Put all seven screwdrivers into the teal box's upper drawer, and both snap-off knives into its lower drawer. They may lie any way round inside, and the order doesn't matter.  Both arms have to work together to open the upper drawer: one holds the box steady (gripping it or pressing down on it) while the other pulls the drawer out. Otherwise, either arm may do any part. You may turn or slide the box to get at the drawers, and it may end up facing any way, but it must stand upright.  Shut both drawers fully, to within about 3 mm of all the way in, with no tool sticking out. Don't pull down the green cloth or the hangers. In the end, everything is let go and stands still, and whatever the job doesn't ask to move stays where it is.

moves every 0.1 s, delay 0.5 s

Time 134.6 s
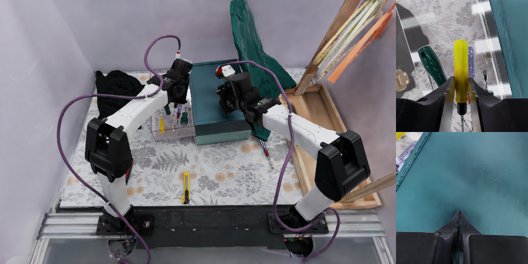C559 R516668387456553573585499553000 L473674400499573568598515485016

R507537482486499493500 L507492528507505491490
R507537482486499493500 L506489524508504493490
R507537482486499493500 L506489520508503494490
R507537482486499493500 L506490518508503495490
R507537482486499493500 L505493516508502495490
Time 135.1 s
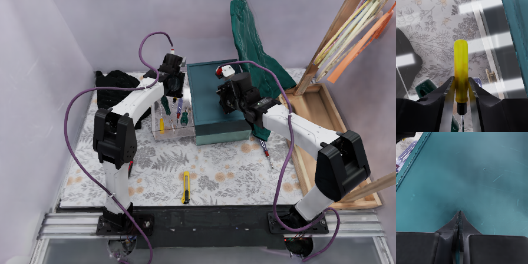C559 R516668387456553573585499553000 L472682412509576565598504481016

R507536482487499493500 L504497515507502496490
R507536482486499493500 L503500513506502496490
R507537482486499493500 L502503511505502497490
R507537482486499493500 L502502510504502497490
R507536482486499493500 L501500509504502497490
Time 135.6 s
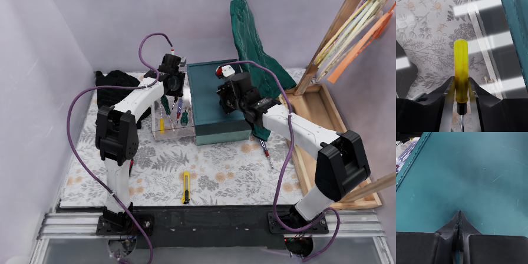C559 R516668387456553573585499553000 L472685415514575565598501479016

R507536482486499493500 L501497509504502497490
R507536482486499493500 L501497509504501497490
R507537482486499493500 L500496508504501497490
R507537482486499493500 L500496508504501497490
R507537482486499493500 L500497508504501498490
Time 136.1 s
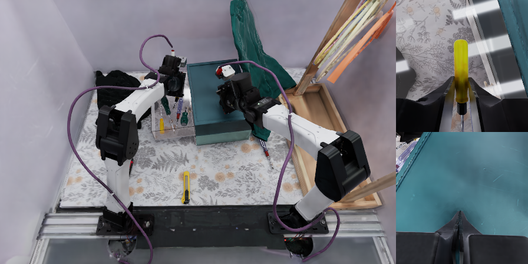C559 R516668387456553573585499553000 L473686417515573566598500478016

R507537482486499493500 L500496506503501498490
R507537482486499493500 L501496504
R507536482487499493500 L501498501
R507537482486499493500
R508537482486499493500
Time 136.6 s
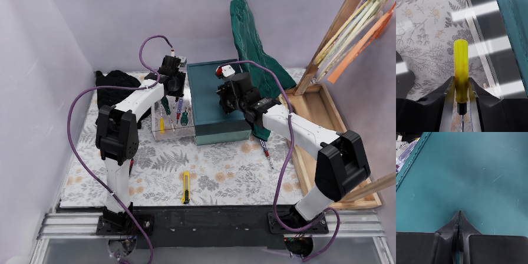C559 R516668387456553573585499553000 L473686418516572567597499478016

R507536482486499493500
R507537482486499493500
R507537482486499493500
R507537482486499493500
R507537482486499493500
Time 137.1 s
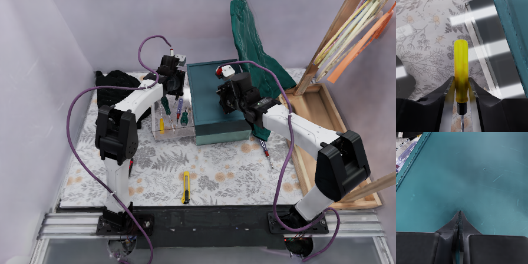C559 R516668387456553573585499553000 L473686419518570569597498477016

R507537482486499493500 L500499499500500501517
R507537482486499493500 L500499499500500501517
R507536482486499493500 L500499499500500501515
R507537482486499493500
R507537482486499493500 L499488498
R507537482486499493500 L498477497
R507536482487499493500 L492465489500500499500
R507536482486499493500 L487451483
R507537482486499493500 L480447476503500497500
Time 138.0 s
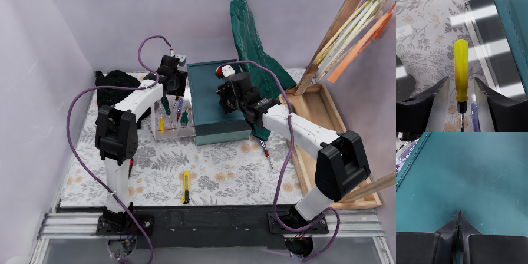C559 R516668387456553573585499553000 L473686419518570569597498477032

R507537482486499493500 L475447471504500496500
R507537482486499493500 L472458465502502496500
R507537482486499493500 L472471463498503498500
R507536482486499493500 L475481464496505499500
R507537482486499493500 L475489462493507501525
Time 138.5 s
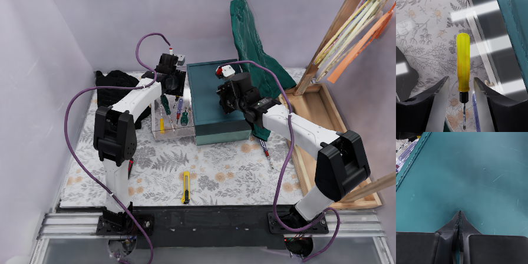C559 R516668387456553573585499553000 L471681416517572568597499477032

R507537482486499493500 L474494458490509503525
R507536482486499493500 L473494457489510504518
R507537482486499493500 L472496456488511504500
R507537482486499493500 L472499454487513504500
R507537482486499493500 L473502453487514504500
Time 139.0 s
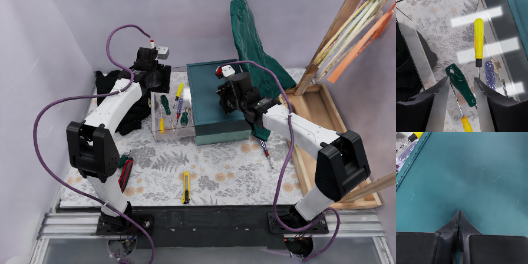C559 R516668387456553573585499553000 L460666406520568570597497476035

R507537482486499493500 L475509452488513501500
R507536482486499493500 L477514451489512497500
R507537482486499493500 L479517453490511495500
R507537482486499493500 L480517456491510494500
R507536482486499493500 L482517458492509494500
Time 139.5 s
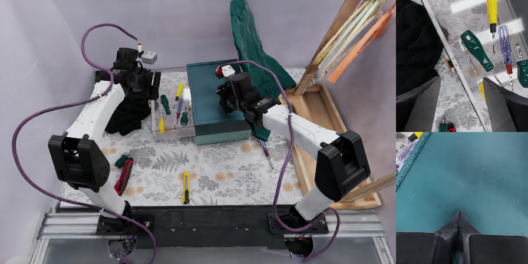C559 R516668387456553573585499553000 L448662394522576562595499468057

R507537482486499493500 L485518458492509494500
R507537482486499493500 L485519458491508494500
R507536482487499493500 L485518459491507494500
R507537482486499493500 L485519459491507494500
R507537482486499493500 L484520458491507494500
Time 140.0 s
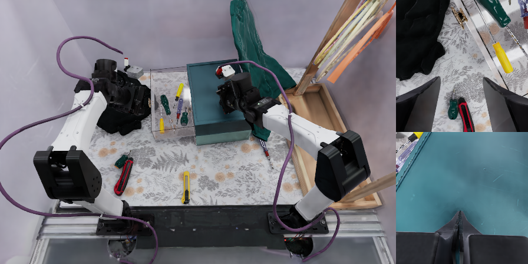C559 R516668387456553573585499553000 L435667379527582551592494461057

R507536482486499493500 L485519457491507494500
R507537482486499493500 L485518457491507494500
R507537482486499493500 L486518457491507493500
R507536482486499493500 L487519457491507493500
R507536482486499493500 L488519457491507493500
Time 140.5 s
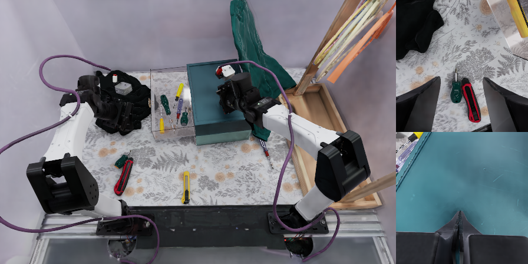C559 R516668387456553573585499553000 L425675366531585543590488458057

R507537482486499493500 L496512467493507493500
R507537482486499493500 L502514475494506493500
R507537482486499493500 L507517481495506493500
R507536482486499493500 L507522481495504492500
R507537482486499493500 L505521484495503493500
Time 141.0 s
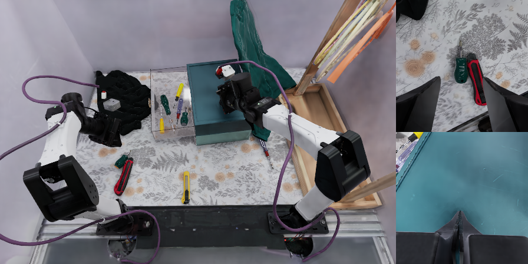C559 R516668387456553573585499553000 L414683353534588534589483457057

R507537482486499493500 L504517490497502494500
R507537482486499493500 L505514494498502494500
R507537482486499493500 L506511495498501494500
R507536482486499493500 L507510496498501494500
R507536482486499493500 L508510497498500494500
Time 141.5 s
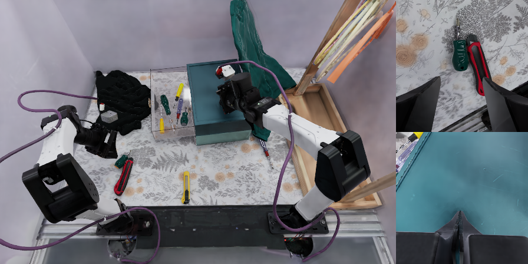C559 R516668387456553573585499553000 L411689345537589528586479454057

R508537482486499493500 L509512497497500494500
R507537482486499493500 L510513497497500494500
R507537482486499493500 L510511498497500494500
R507536482486499493500 L510508497497500494500
R507537482486499493500 L509505497497500494500
